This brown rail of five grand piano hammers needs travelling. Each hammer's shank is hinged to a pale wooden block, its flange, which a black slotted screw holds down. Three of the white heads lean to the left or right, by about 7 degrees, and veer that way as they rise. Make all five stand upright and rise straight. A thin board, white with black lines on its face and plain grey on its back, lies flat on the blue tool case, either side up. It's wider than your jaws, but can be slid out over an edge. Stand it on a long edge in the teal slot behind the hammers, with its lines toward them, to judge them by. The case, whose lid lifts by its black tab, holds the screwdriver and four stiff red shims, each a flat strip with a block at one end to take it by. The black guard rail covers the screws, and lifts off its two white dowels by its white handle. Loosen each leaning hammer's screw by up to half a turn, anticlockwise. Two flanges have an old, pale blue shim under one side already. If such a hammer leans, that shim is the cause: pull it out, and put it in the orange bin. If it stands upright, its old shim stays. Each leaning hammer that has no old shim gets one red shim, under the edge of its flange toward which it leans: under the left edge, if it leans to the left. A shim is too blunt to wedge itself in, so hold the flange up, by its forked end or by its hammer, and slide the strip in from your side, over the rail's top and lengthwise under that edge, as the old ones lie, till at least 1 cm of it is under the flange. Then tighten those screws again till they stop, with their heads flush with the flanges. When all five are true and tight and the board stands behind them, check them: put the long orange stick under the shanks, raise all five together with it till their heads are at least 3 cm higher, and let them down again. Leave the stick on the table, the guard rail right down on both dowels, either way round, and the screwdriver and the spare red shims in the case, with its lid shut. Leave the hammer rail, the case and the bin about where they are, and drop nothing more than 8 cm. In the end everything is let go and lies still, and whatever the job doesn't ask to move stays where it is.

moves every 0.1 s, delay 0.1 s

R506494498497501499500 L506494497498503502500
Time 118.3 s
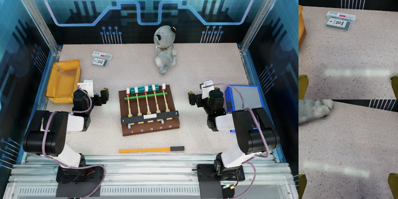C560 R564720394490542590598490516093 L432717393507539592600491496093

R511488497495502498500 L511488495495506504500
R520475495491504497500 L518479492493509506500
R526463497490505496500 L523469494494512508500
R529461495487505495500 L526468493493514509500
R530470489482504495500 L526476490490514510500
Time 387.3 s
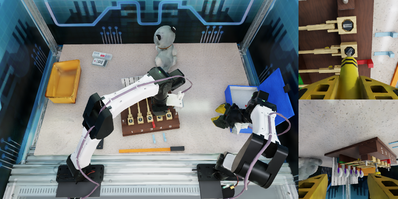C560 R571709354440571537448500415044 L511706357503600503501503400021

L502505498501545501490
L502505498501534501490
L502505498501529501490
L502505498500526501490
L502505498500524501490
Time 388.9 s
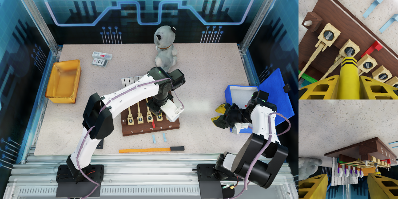C560 R571709354440571537448500415044 L511706358503600503434504425021

L500499500500489499490
L500498500500486499490
L500496499500487498490
L500493499501490498490
L499490499501493497490
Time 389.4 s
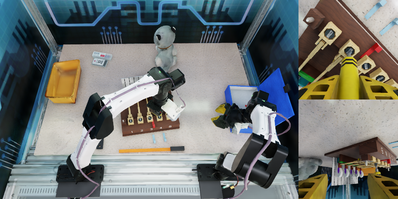C560 R571709354440571537448500415044 L511706358503600503440504420021

L499488499502495497490
L498485499502496496490
L498482498503496496490
L498482498503496496490
L498482498502496496490
L498482498503496496490
L498482498503496496490
L498482498503496496490
L498482498503496496490
L498484498502497496490
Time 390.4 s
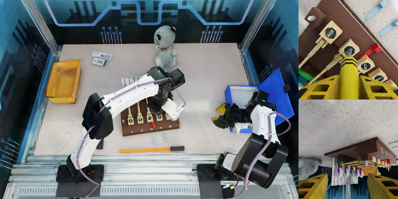C560 R571709354440571537448500415044 L510705357502600503442504418021

L504490501502498495490
L511497506503499494490
L513503507502499495490
L513503507502500495490
L513502507502500495490
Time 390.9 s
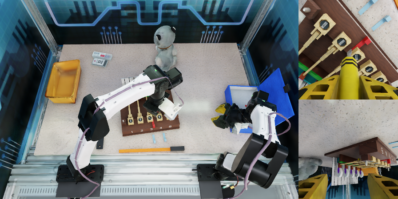C560 R571709354440571537448500415044 L507701356502600504445504417021

L511502506502501496490
L508503504501501497490
L506503502
L503503500
L501503499
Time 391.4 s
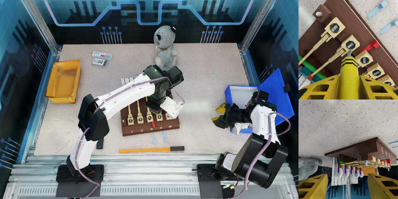C560 R571709354440571537448500415044 L510701358506600507445509417021

L500503499
L500503499
L500503499
L500503499
L499503499
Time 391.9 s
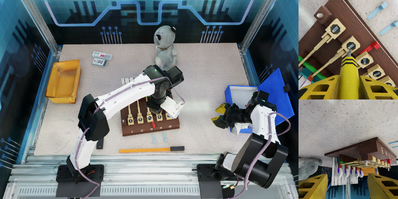C560 R571709354440571537448500415044 L510701357507600507445509417021

R494497501500498500500 L501502500498497499490
R488494503500495500500 L502501501496493497490
R477487506500490500500 L504500501494488495490
R470480510500487500500 L506499502493484493490
R473480510500489500500 L508498501493485493490
R472482509498489501500 L510496502493484491490
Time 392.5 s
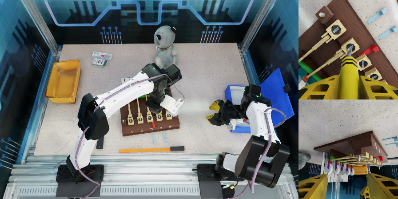C560 R563705356436571530461503408044 L510701358510599502453506412021

R470483508496488501500 L511495502493482490490
R472484508496489501500 L511494503494483491490
R470482509497488500500 L511494502493483490490
R469482508496488500500 L511493501492482490490
R471484507496488500500 L510494501493484490490
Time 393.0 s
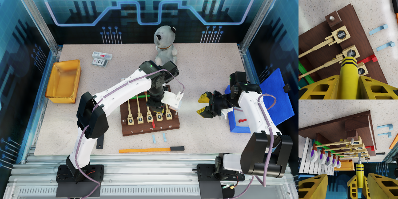C560 R550698359431570517480503402044 L512701358519598496471502404021

R472484508496489500500 L509493500493484490490
R474486506496489499500 L508492499494485491490
R475486506497489499500 L509488500495486490490
R483491504497493499500 L508485500497489491490
R487494503497494499500 L508483500496486489490
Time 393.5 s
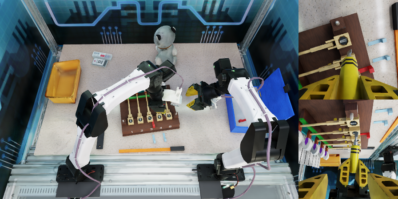C560 R538691362429570504498503400044 L514703359525596491487494401021

R488495502497495499500 L508481500495484488490
R489496503497495499500 L507480500496485488490
R494498502498497499500 L509476502496484486490
L511474501495482484490
L511474501494480483490
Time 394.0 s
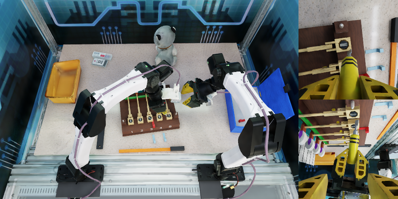C560 R534689363429570499503501400044 L514705359533593487504485401021

L511475502493479482490
L513474503494479482490
L514474503494478481490
L515473504494478480490
L514471505494478479490
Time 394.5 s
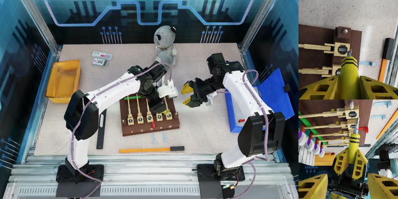C560 R534689363429570497503500400044 L515705359547587487526472408021

L515469507494478479490
L516468508495478479490
L517467508495478479490
L518466509495478478490
L517466510496480480490
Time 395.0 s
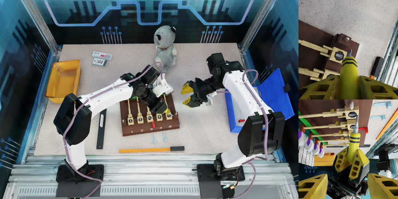C560 R534689363429571497504500400044 L516705359561579492545457422021

L515465511497483481490
L513466510500488484490
L511467508503493487490
L509468506505496489490
L508470504505498490490
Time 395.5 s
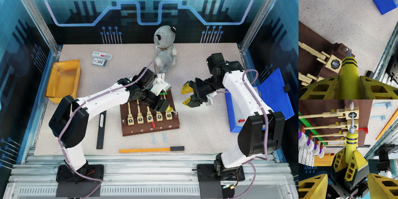C560 R534689363430571497504500400044 L519704360569572498553447434021

L507471503505499491490
L506472502505499492490
L505475502505500493490
L504484502504500495490
L503494501502500498490
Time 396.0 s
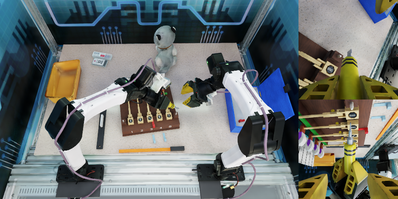C560 R534689363430571497504500400044 L520697361574567502550446433021

hold
L500503500
L500503500
L500503500
L500503500
L500503500
L500503500
L499503501
L499503501
L499503501
L500503500
L500503500
L500503500
L499503501
L499503501
L499502501
R494505499 L500502500
R489511498 L499502500
R484518498 L500502500
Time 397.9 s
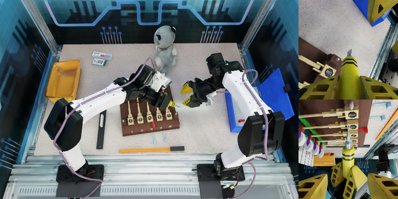C560 R533689363430571497505500400044 L520696362575566503550446432021

R484522498 L500502500
R488518500 L500502500
R490514503501503500500
R491512504501503500500
R492512503501503500500
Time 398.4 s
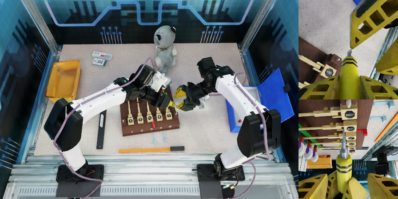C560 R528694361430571494507499400044 L520696362575566503550446432021

R493512502500503500500
R495512502500503500500
R495512501500503500500
R495513501499503500500
R494512501499503500500
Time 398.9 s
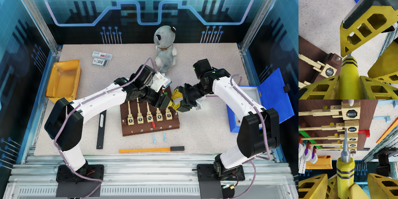C560 R525697362430571495507500400044 L520697362575566503550446433021

R496510501499503500500
R498509501499503499500
R501508501499503499500
R501508501499503499500
R501508500
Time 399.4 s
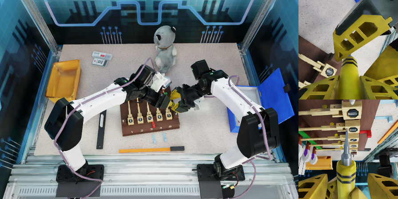C560 R523698362430571496507501400044 L520697362575566503550446433021

R501507500
R501505500
hold
hold
hold
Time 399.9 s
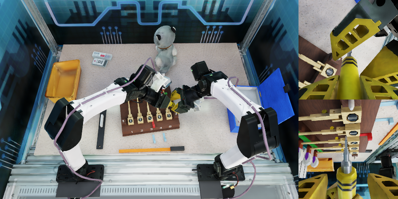C560 R523700362430572496504499400044 L520697362575566503550446433021

hold
hold
hold
R500499499500500500460
R500499499500500500460
R500499499500500500478
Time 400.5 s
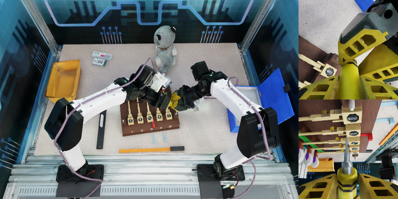C560 R523700362430572497504499400021 L520697362575566503550446432021

R500499499500500500481
R500499499500500500481
R500499499500500500481
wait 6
L500499500500500500524
L500500500500500500524
L500500500500500500520
hold
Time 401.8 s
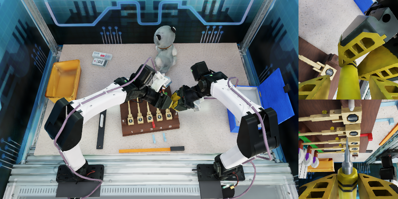C560 R523700362430572497504499400020 L521696362575566503550446432043

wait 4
L494497499
L489492499
L479484498
L470474498
L470467496
L474463493502502497500
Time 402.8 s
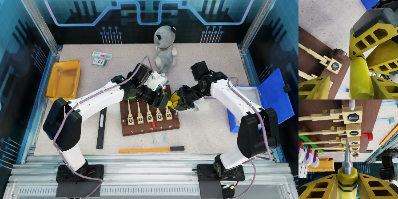C560 R523700362430572497504500400021 L516696363573568503552446434043

L483471493501502497500
L490481491500503497500
L495486491500503497500
L496487492500502497500
L496486493501501497500
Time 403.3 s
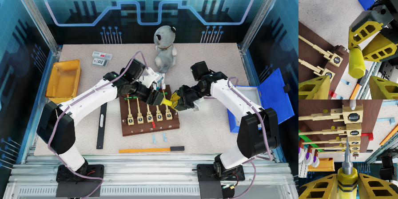C560 R523700362430572497504500400021 L511691363573568503552447433043

L496486493501501497500
L497488494
L498493496
L498500498
L499504499
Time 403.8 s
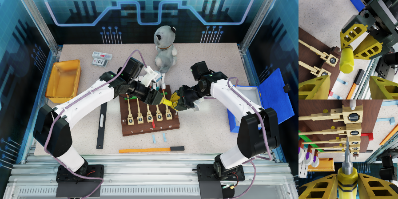C560 R523700362430572497504500400021 L511687361576565503549446432043

L499504499
L499504499
L500504499
L500504499
L500504500
L500502500
hold
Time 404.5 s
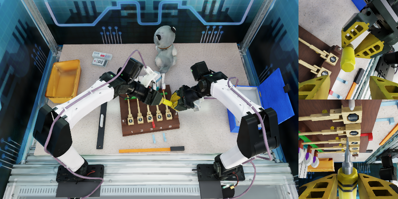C560 R523700362430572497504500400021 L510687361575566503550446432043

hold
R508501502504498499490 L501506497497498503485
R516503504507496497490 L502510494494495506485
R529505506512492493490 L503518489489491511491
R540508509516490489490 L504524486485487515500
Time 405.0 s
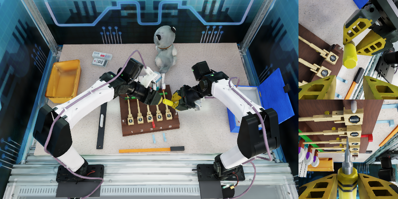C560 R525700362431572498506503400021 L510688360574567502551445434029

R532507506514491490490 L503520490488488513500
R534507507515489489490 L503523493488486515500
R537507507516486487490 L503524495488483517500
R530506507513489489490 L504520497490486514500
R535506509514488487490 L505521495490485515500
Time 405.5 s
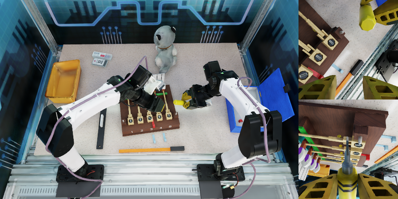C560 R538703365438579504516517403021 L511695353563578499566446448028

R538506510515485486490 L504522495491482517500
R532504509512488489490 L505518497493485514500
R536506510512487487490 L504521494493484516500
R538508509512484485490 L502523494493481518500
R532507508509486487490 L503518497495484515500
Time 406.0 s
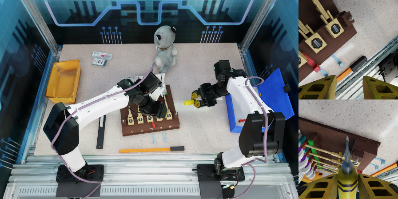C560 R550704368447584509531529409021 L513701348551586498580452463028

R537509510508485486490 L503521494496483516500
R540511510508483485490 L502523495498481518500
R534512509505486487490 L502519497499484515500
R538514509504484486490 L502522494500483517500
R540514509504482484490 L501525493501480519500
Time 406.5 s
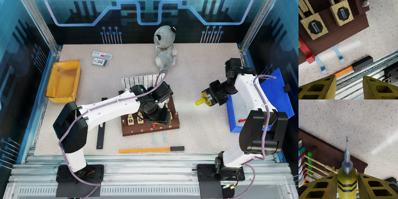C560 R562705371457590513548534419021 L515708343536593499591464478028

R535512508503485487490 L501521496502483516500
R539513508503483486490 L501524493504482517500
R542513508502481485490 L499526493506479519500
R536512508501484487490 L499521497506482517500
R539514508500482486490 L500524493508482517500
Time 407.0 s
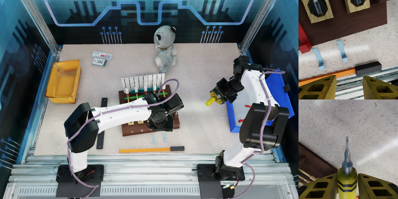C560 R575707374468594512565532431021 L517716337521598504598480492028

R542514507499480485490 L497525494510480518500
R536513507498483488490 L497521498510482515500
R541513506497482487490 L497520497510484515500
R543513506496479487490 L495518499510484514500
R537512505496483488490 L495513502510487512500
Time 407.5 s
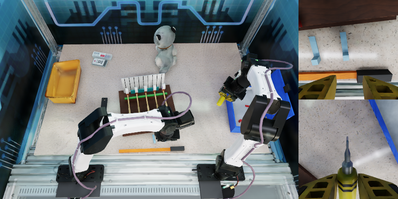C560 R588709378478597510580524445021 L519723332506599512600494507028

R540514504495481488490 L493510503508491510500
R540514503494480488490 L491506505506493508500
R536513504494482490490 L492504507505495507500
R536514502493483491490 L493504507505496507500
R531513500492484492490 L493504507505496507500
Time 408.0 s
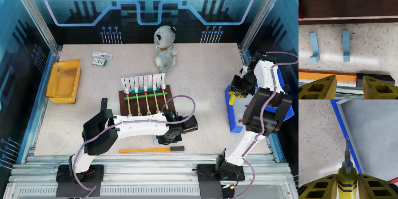C560 R600711381488599506592514462021 L519725331501599516599497513028

R529513501492485492490 L494504505504497506500
R527513500493487493490 L495504503503498504500
R523512498493489494490 L497502501
R520511498493491495490
R518511498493493495490
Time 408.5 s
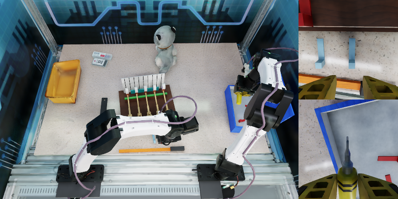C560 R608712383493600502597507476021 L517726333495598520599502517028

R517511499493493496490
R517512498493494496490
R518512498493494496490
R516512497494495496490
R513511497494496497490
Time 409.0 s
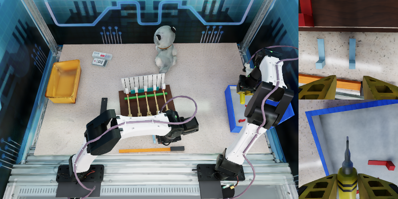C560 R612713384496600499598504482021 L517726333495598520599502517028

R510510497495497497490
R509510497495498498490
R508510497495499498490
R508510497495499498490
R507509498495499498490
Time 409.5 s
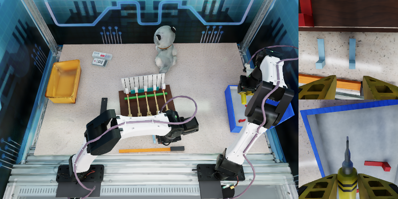C560 R613713384497600498599503484021 L517726333494598520599502517028

R504506498497499498490
R502502499
hold
hold
hold
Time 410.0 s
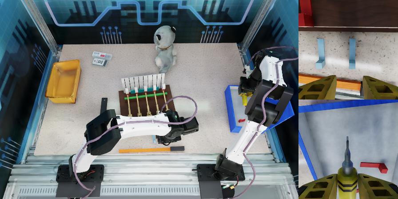C560 R615716383499600494599500485021 L517726333494598520599502517028

hold
R500506499 L501506499
R501512499 L502511498
R502520498 L503516498
R503525498 L501519498499501500500
R504523500 L500517498
R504520503 L499516498
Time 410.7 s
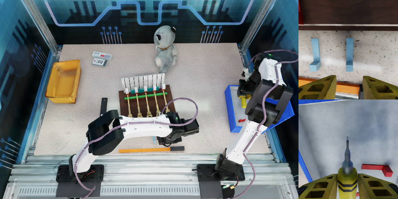C560 R615720381498600492599501485021 L518729332495598520599502516028

R504518504 L500514499
R503517503 L499513498
R502517502 L499513498
R502517502 L499513498
R502515502 L498512498
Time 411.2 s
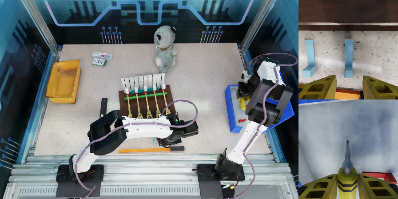C560 R615724381499600494599500485021 L519733332495598520599502516028

R501513502 L498512498
R501511501 L498513498
R501510500 L498510498
R501510500 L498508498
R501509500 L497506498
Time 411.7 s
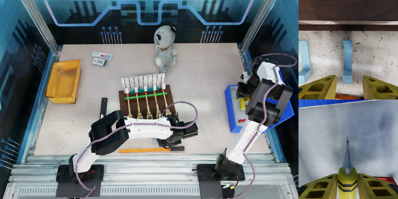C560 R615725382499600495599500485021 L519735332495598520599502516028

R501508500 L497505498
R500505500 L497505498
L497505498
L498504498
L499502499
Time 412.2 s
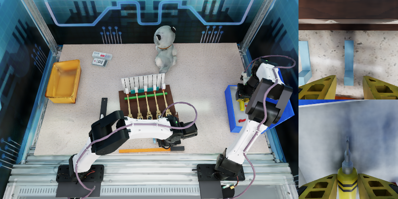C560 R616727382499600494599500485021 L518736332495598520599502516028

hold
hold
hold
R500499500500501500514 L499500500500500500472
R500500500500501500513 L499500500500500500472
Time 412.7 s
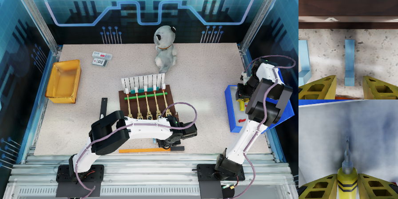C560 R616727382499600494599500485021 L518737332495598520599502516019

R500499500500501500511 L500500500500500500490
L500500500500500500492
L500500500500500500492
L500500500500500500492
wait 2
R500491500
R500483500
R500467500 L499492500
R500452501 L499483500
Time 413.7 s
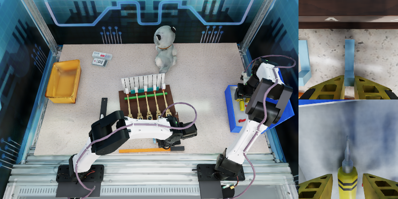C560 R616726382499600494599500485032 L518737332495598520599502516009

R502444496504498496500 L499469500
R502441488505497493500 L499455500
R504439480509494488500 L494444504500501499492
R508435478512492483500 L485439507501502498492
R511443479513491483540 L471442510501503498492
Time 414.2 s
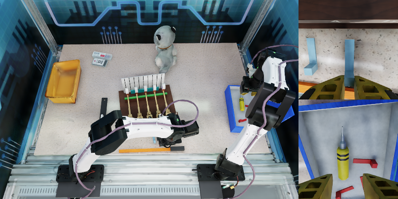C560 R617709381505600501599495487032 L518731332493598519599504515009

R514453483512492483540 L462448515501503498492
R517462488511492484529 L455457517500503499492
R514473495508494488509 L464471512500503501492
R517471498509493487505 L466476511500504501492
R520468498511493486500 L464477512500505500492
